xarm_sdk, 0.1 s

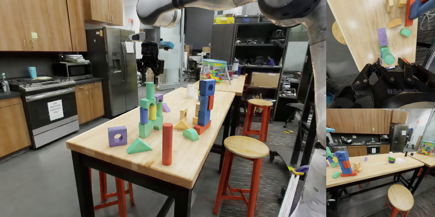R 658 -22 266, 0 0 -100, -100 -3 0, 66. Camera 88 582 399, 60 -74 -30, -77 -63 1
arm.set_servo_cartesian([658.2, -22.3, 265.7, -179.9, 0.0, -88.0])
arm.set_gripper_position(644)

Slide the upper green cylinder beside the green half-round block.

arm.set_servo_cartesian([658.1, -22.1, 242.9, -180.2, 0.0, -88.0])
arm.set_gripper_position(599)
